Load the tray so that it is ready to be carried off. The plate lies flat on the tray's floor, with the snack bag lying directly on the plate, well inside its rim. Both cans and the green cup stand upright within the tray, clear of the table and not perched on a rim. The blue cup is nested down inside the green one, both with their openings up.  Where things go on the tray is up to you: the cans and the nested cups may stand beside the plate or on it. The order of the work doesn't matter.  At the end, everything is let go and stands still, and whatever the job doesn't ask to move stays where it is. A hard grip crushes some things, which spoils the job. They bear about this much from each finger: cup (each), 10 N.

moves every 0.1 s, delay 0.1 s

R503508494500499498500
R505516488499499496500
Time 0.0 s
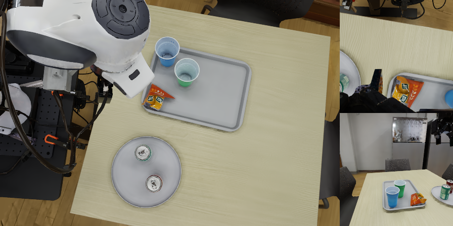C578 R456650305470595511503489599086e360556298

R510532475499498492500
R513546463498497488500
R515559451498496485500
R515566445497495484500
R515570443497495483500
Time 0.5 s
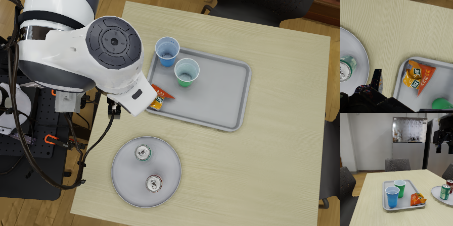C578 R462665294484598509498491600086e362556297

R515570444496494482500
R516570445496494482500
R516569445496494482500
R516566448497494483500
R516563451497495484500
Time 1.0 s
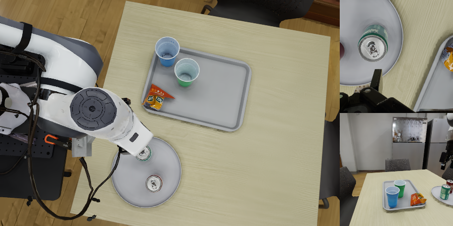C578 R469690273507600505490496599086e371558294

R514553459498496487500
R512544465498497489500
R509527477498498493500
R506514487499498496500
R506503496
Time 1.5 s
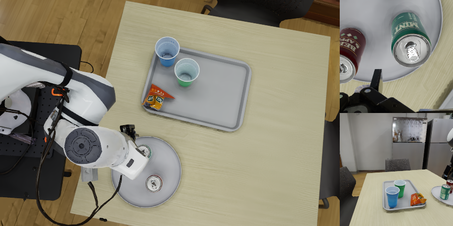C578 R472707262519598503487500599086e384562291

R506498499
R506497499
R505497498
R503498498
R502499498
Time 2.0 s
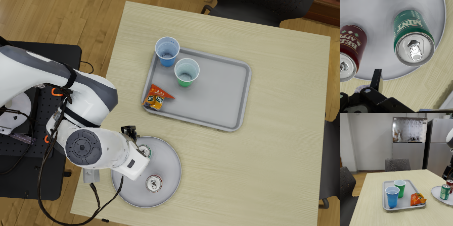C578 R474706262520598503486500599086e386562291

hold
hold
hold
hold
R500511500
R501522500
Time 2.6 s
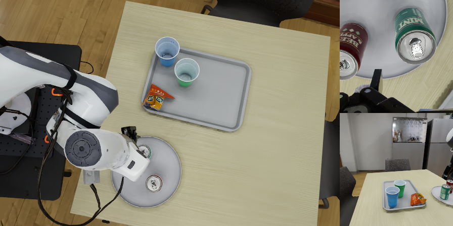C578 R474706261521598503486499599086e387563290

R501536499
R501546498
R502549497
R503548497
R504540497
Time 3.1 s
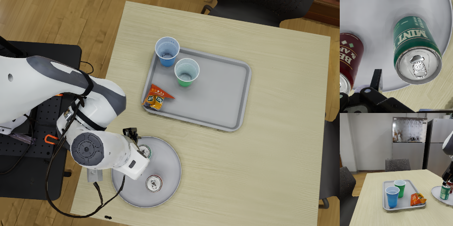C578 R473719262521598503486499599086e396568287

R504533497
R505523498
R504517498
R504510499
R503505499
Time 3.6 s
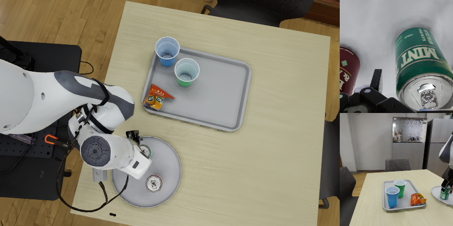C578 R474729261520598503486499599086e403574283

R502502499
hold
hold
hold
hold
R500501500499500500460
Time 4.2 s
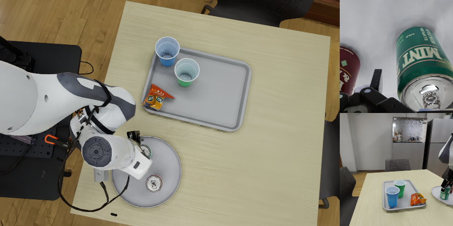C578 R474729261520598503486499599086e404574283

R500501500499500500460
R500501500500500500460
R500500501500500500460
R500500501500500500460
R500500501500500500460
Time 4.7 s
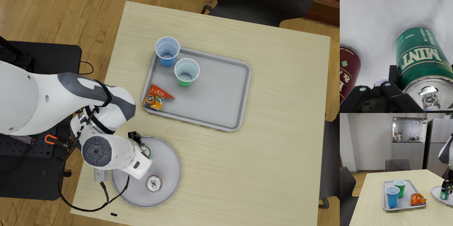C578 R474729261521598503486500599058e404575283

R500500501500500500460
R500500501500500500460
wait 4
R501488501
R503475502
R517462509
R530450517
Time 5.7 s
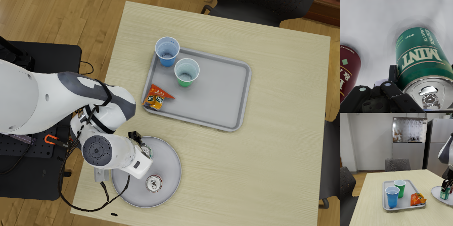C578 R475727261521598502486501599058e404574285

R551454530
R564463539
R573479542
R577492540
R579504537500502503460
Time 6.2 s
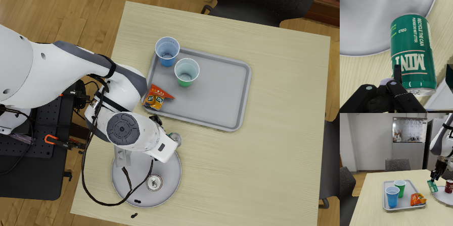C578 R499714276524597504485500599041e405574295

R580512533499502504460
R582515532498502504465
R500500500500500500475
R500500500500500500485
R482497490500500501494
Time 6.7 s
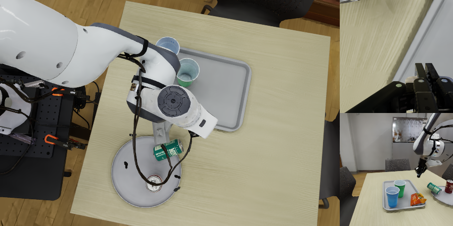C578 R520716289524597505485499599000e415582300

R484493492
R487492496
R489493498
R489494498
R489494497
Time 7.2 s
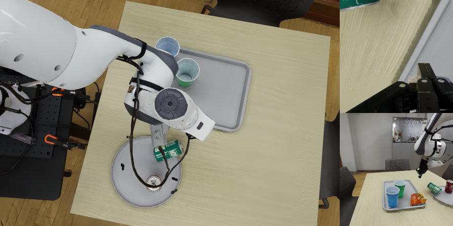C578 R518716287524597505485499599000e414581300

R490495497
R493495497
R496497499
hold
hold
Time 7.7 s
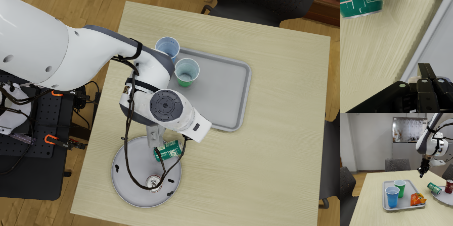C578 R515714286524597505485498599000e412579299

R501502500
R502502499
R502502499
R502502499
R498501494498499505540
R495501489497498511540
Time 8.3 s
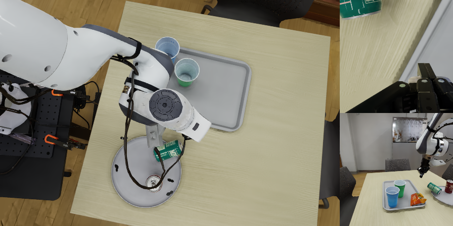C578 R515714287523597505484498599003e412579299

R488500479494496521540
R486497471492495529540
R486496466490495534540
R487497463488494537540
R488500463487494537540
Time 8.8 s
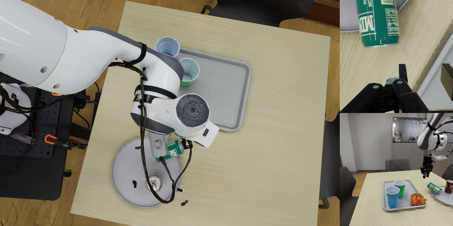C578 R505712278490599500475498597048e415583299

R490502463486493537538
R494504467487494533529
R498504472488495528520
R504505481491496519511
R507504488494497511500
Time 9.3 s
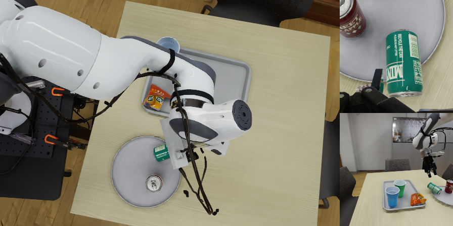C578 R499712267453588487469497595087e425595299

R509502493496498506500
R507499495497499503500
R506497496497499502500
R505497497497500502500
R504498498
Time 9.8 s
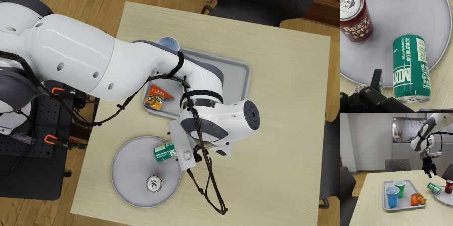C578 R500712265450585485468498595086e428602299

R504500499
R502501500
hold
hold
hold
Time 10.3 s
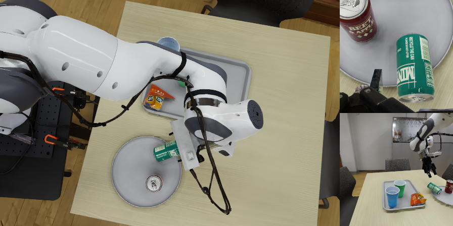C578 R501713265449584483468499595086e429604299

R499498501
hold
hold
hold
hold
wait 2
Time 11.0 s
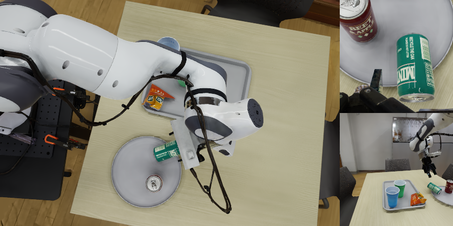C578 R501712265449584483468500595086e429604300

hold
hold
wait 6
R498501501
R497511500
R497521500
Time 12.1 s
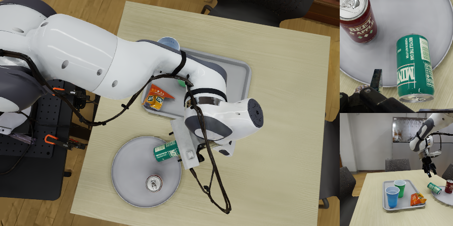C578 R500712265449584483468500595086e429604300

R497535500
R499548499
R502555498
R504558498
R506550498
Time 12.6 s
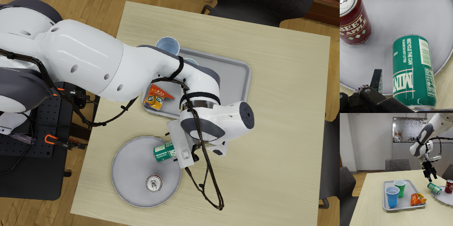C578 R497724265447583482468500595086e431607300

R508542498501500497500
R510532498501500497500
R512525498502501497500
R513518498502501497500
R514514498502501497500
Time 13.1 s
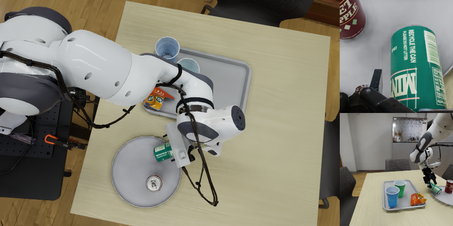C578 R496733265447583482467500594086e433612300

R514512498502501497500
R513512499501501497500
R513512499501501497500
R512512499501501497500
R511511499501500497500
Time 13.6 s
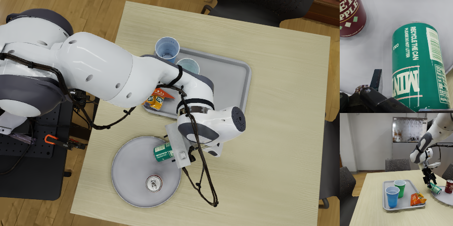C578 R497735265448584482468500595086e433613299

R508508499
R505504500
R503500501
R501498501
R500498501
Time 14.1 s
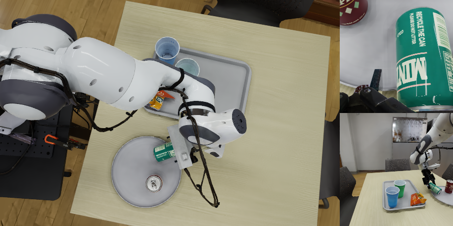C578 R499737265450585483468500595086e434616298

R498498500
R498498500
R497498500
R497498500
R497498500
R497498500
R497498500
R497498500
R497498500
R497498500
R498498500
R498498500
R499498500
hold
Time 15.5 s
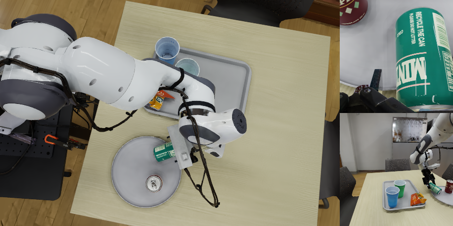C578 R499737265450585483468500595086e434616298

hold
hold
hold
hold
R500501500500500500460
R501501500500500500460
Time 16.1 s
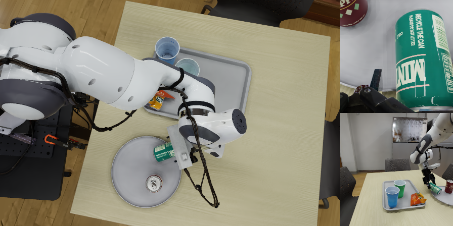C578 R499736265450585483468499595083e433615298

R501501500500500500460
R501501500500500500460
R501501500500500500460
R501501500500500500460
R501501500500500500460
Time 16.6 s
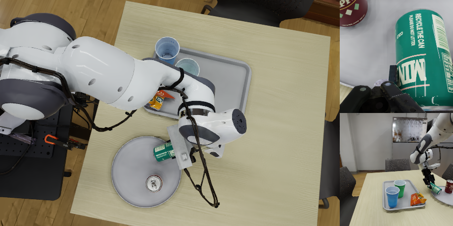C578 R499736265450585483468499595058e433615299

R501501500500500500460
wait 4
R502489501
R502476501500500499490
R513460509503500491490
R523445516506500484490
R533445527510500475490
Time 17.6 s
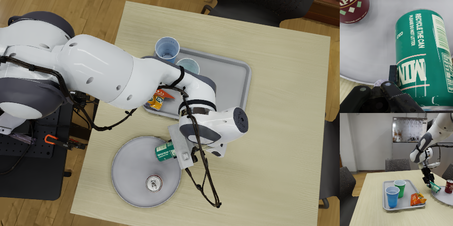C578 R503731266455588484467500594058e432610299

R537451535513500468490
R538465540514500465490
R536477541515500464490
R535486541515500463490
R536490538515499463490
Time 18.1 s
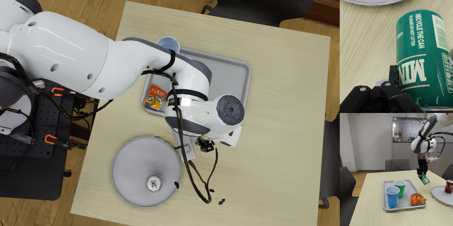C578 R524720280498600500466500594058e425595298

R537490535515499463490
R539489534514499463490
R542492532514500462490
R543497530513500463490
R533499517509501473490
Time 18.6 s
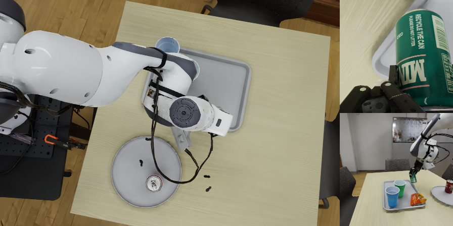C578 R540719297544588519464498593058e423595288

R530510509507501478490
R530518506507502480490
R527520505505502484490
R525521500504502488490
R521517494502502492490
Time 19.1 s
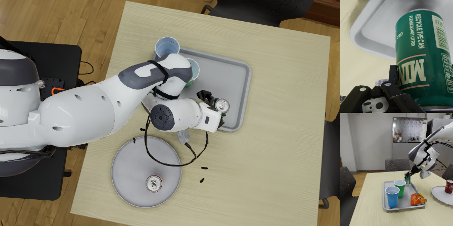C578 R545726303561575526463499593058e426608271

R518510493501502494490
R516502494501502496490
R514497494500502496490
R511497494500501497490
R510497494
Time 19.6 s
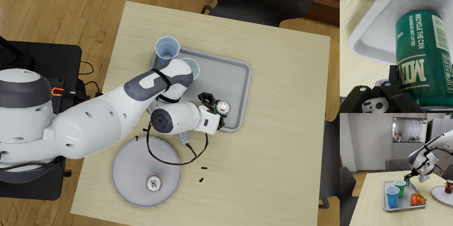C578 R547730303563573526464498593058e427616268

R509496494
R509496494
R508497494
R505497496
R503498498
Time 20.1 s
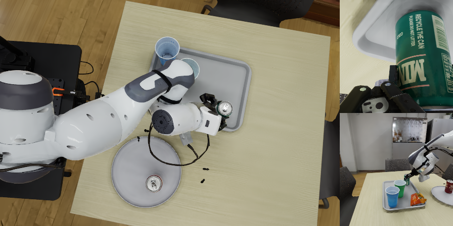C578 R549729301565572525464499593058e427617267

hold
hold
hold
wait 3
R499500500500500500529
R499500500500500500529
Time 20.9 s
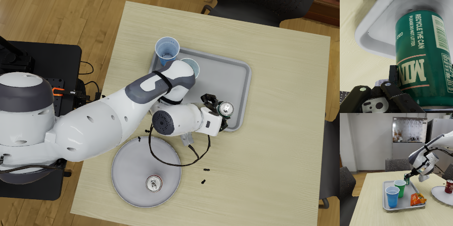C578 R550729301565572526464499593058e427618267

R499500500500500500529
R498502500500500501521
R497503499500500501512
R497503499
R497503499
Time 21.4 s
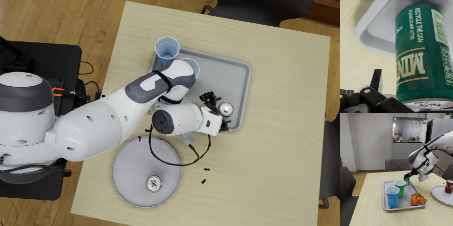C578 R550728301566571525464499593087e427618267

R497503499
R497503499
R497503500
R497502500
R498501501
hold
R499487500
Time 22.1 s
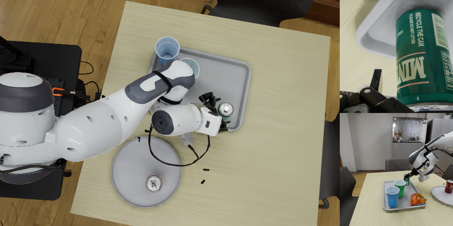C578 R550729301565572525464499593087e427616267

R498474499
R488457488499501502500
R477443479499502505500
R457446463499504508500
R441454450499505511500
R427469440498506513500
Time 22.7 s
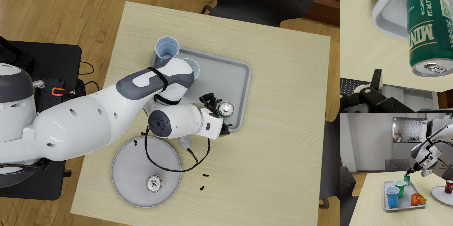C578 R545714293565573522467500595087e421604266

R420481436498506514500
R418488437498506515500
R420489440498506514500
R422488443498506514500
R425486445498506513500
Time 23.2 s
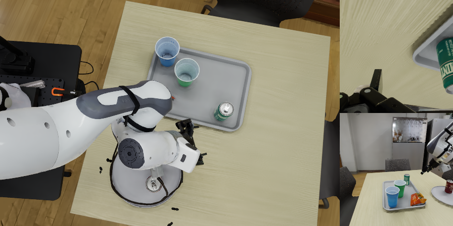C578 R520712266554583515475499597087e406586262

R427485445498507512500
R428484445498507512500
R432484448498507511500
R436484452499506511500
R448485463499505509500
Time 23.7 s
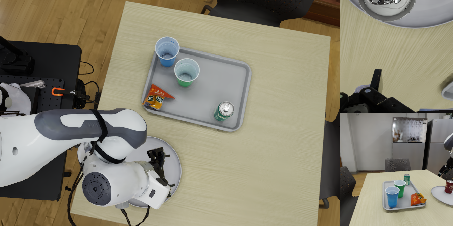C578 R495710243542590508484499599087e394575264

R459486471499503507500
R475488486499501505500
R488491497
R496492504
R500493507
